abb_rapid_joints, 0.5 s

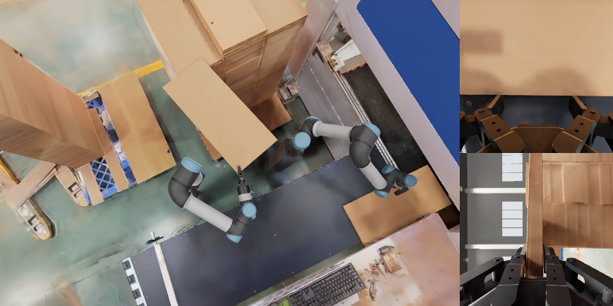R joints -274 -87 97 -11 -42 -90, 19 -52 415, -97 22 0, 0 0 -100, 18. L joints -30 -49 83 -124 -90 31, 535 928 19, 0 0 -100, 0 -100 0, 85. Camera 196 -194 1941, -18 8 -98, 42 91 0
T_ROB_R: MoveAbsJ [-273.5,-86.7,97.4,-10.8,-42.2,-89.7], vmax, fine, tool0;
T_ROB_R: g_MoveTo 17.7;
T_ROB_L: MoveAbsJ [-29.9,-49.0,83.2,-124.1,-89.8,30.9], vmax, fine, tool0;
T_ROB_L: g_MoveTo 84.7;

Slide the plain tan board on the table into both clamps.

T_ROB_R: g_MoveTo 0.0;
T_ROB_L: MoveAbsJ [-30.2,-48.4,82.4,-123.8,-89.9,30.7], vmax, fine, tool0;
T_ROB_L: g_MoveTo 85.0;
